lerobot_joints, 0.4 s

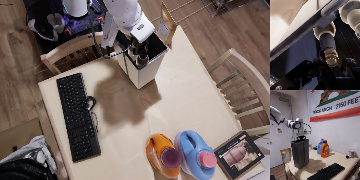R joints 14 -1 -2 -116 14 125 -55, 575 163 320, 14 22 -97, -86 51 -1, 26. Camera 897 -20 1023, -25 11 -96, 42 91 -1
{"j1.pos": 13.7, "j2.pos": -0.7, "j3.pos": -1.6, "j4.pos": -116.0, "j5.pos": 13.6, "j6.pos": 125.3, "j7.pos": -55.4, "grip.pos": 30}

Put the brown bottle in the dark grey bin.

{"j1.pos": 13.7, "j2.pos": 0.5, "j3.pos": -1.7, "j4.pos": -114.8, "j5.pos": 13.9, "j6.pos": 124.7, "j7.pos": -55.5, "grip.pos": 44}
